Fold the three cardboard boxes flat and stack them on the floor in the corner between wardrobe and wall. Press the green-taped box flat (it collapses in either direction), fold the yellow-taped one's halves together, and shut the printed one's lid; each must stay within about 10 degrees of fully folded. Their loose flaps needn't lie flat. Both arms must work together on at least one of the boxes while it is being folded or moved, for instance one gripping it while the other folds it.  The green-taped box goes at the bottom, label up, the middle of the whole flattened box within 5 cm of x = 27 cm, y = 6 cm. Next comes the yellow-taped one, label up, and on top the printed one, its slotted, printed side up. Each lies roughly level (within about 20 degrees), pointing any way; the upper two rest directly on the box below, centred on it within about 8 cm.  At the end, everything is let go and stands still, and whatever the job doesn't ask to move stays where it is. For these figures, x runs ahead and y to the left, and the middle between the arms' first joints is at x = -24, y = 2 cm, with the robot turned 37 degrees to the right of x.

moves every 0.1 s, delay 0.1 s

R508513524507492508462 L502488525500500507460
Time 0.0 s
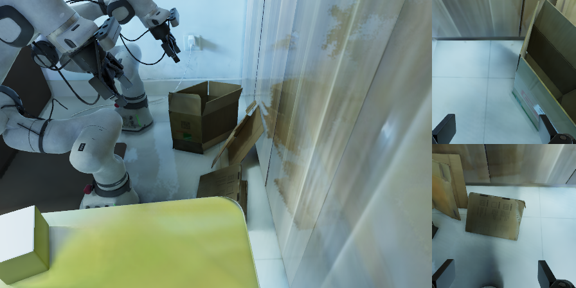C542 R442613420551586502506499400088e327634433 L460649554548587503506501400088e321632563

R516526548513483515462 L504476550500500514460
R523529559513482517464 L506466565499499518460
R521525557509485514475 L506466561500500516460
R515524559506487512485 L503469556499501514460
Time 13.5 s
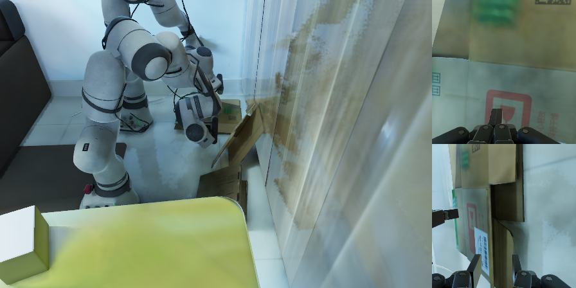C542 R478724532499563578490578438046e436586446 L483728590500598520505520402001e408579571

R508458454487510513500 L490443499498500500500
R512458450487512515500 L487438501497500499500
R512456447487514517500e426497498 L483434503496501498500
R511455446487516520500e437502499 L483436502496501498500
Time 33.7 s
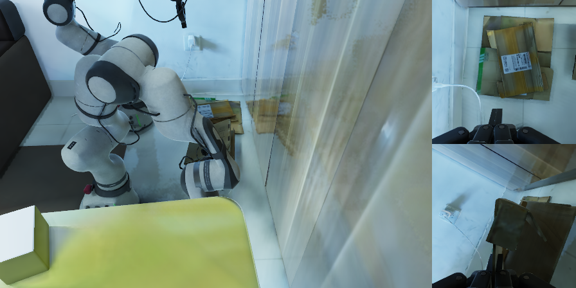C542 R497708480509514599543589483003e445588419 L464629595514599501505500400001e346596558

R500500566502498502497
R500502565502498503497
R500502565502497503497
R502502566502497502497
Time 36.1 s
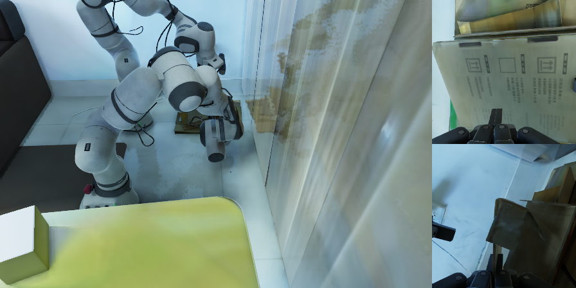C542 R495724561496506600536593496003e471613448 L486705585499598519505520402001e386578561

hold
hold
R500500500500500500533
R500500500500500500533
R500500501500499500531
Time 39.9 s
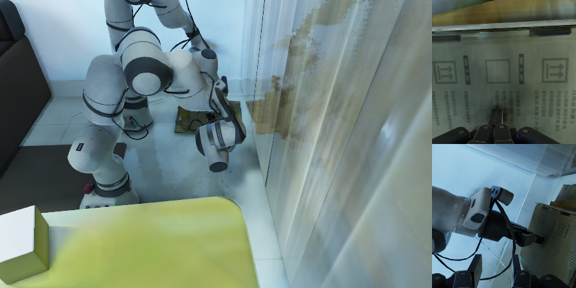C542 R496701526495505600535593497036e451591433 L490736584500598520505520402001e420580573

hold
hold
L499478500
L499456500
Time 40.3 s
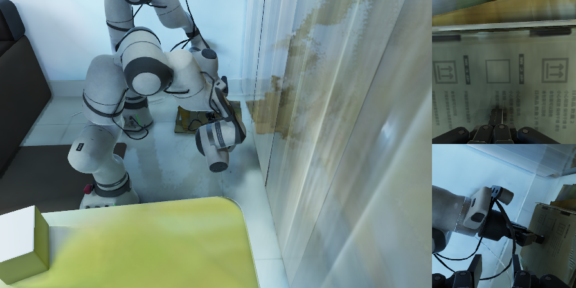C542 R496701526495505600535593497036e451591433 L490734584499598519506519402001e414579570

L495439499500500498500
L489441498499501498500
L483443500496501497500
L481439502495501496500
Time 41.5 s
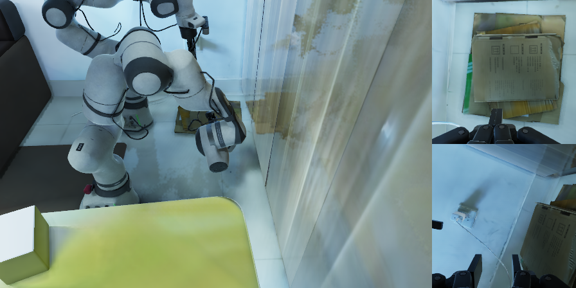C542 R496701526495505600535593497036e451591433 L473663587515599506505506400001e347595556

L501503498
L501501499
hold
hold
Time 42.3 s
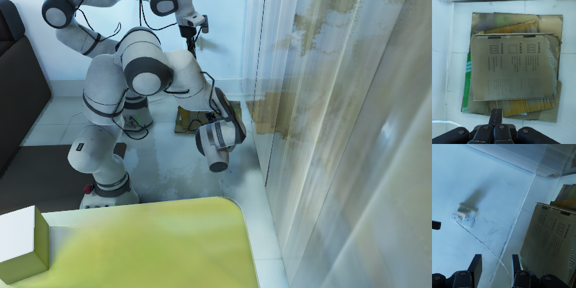C542 R496701526495505600535593497036e451591433 L473664586514599506505505400001e347595556

hold
hold
hold
hold
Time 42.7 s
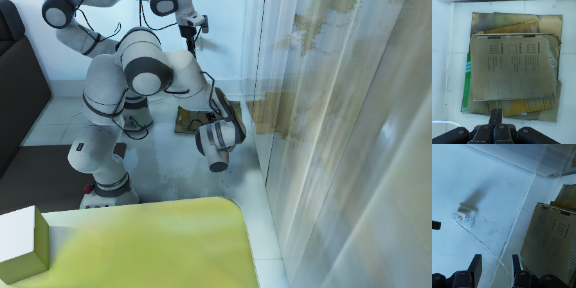C542 R496701526495505600535593497036e451591433 L473664586514599506505505400001e347595556

hold
hold
hold
hold
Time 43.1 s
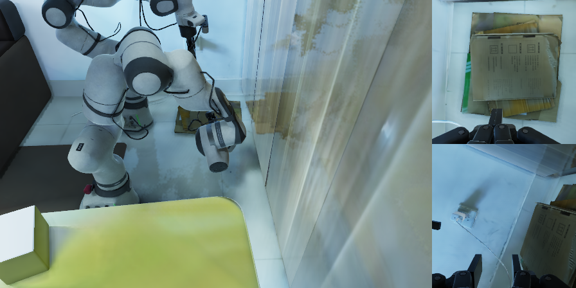C542 R496701526495505600535593497036e451591433 L473664586514599506505505400001e347595556

done
